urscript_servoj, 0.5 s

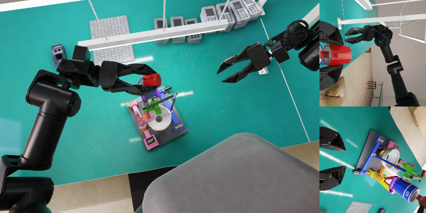R joints -66 -69 79 -80 -30 -39 71, 414 -246 221, -8 73 -68, 83 43 37, 32. L joints -35 41 -33 -97 45 12 -76, 397 20 337, -27 -96 -8, -96 27 -2, 38. Camera 168 51 861, 27 -6 -96, -21 -98 0
servoj([-1.1467, -1.2031, 1.3815, -1.3933, -0.5256, -0.6849, 1.2413]) # right
rq_move(167) # right
servoj([-0.6132, 0.7215, -0.5836, -1.6930, 0.7780, 0.2134, -1.3338]) # left
rq_move(151) # left

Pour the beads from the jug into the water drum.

servoj([-0.7240, 0.8600, -0.6665, -1.8572, 0.5669, 0.1100, -1.2826]) # left
rq_move(255) # left
